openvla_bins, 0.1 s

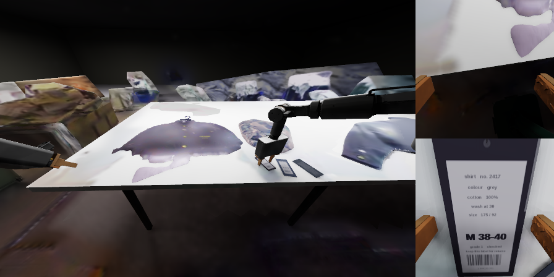R 299 121 609, 0 84 54, 93 -19 30, 65. L -471 87 378, 25 42 87, 97 -10 -23, 72. Base. Camera 437, 1 -85 -53

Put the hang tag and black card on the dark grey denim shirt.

127 128 128 128 128 128 213 128 128 128 128 128 128 255 128 128 128
